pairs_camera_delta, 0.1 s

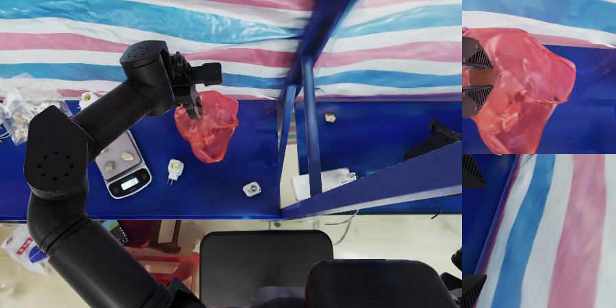R 596 -119 843, -32 -60 73, 92 -37 11, 108. L -103 -135 913, 14 21 97, 5 97 -22, 22. Camera 951, 0 -23 -97

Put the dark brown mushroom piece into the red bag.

L: position x=+11 y=+8 z=+44 rotation rx=-0.5 ry=-0.6 rz=-0.8 grip=-2
